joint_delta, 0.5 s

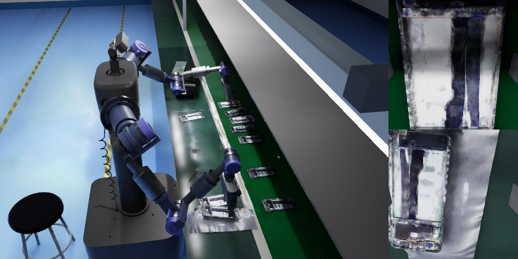R joints 119 -68 -67 -106 13 139 -5, 418 -480 102, 3 -1 -100, 0 -100 1, 90. L joints 41 62 -80 -53 -26 92 -12, 675 606 18, 17 2 -99, 8 -100 0, 90. Camera 110 -1553 1289, 12 82 -56, 99 -14 0

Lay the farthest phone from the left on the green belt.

L492495504486494520525499
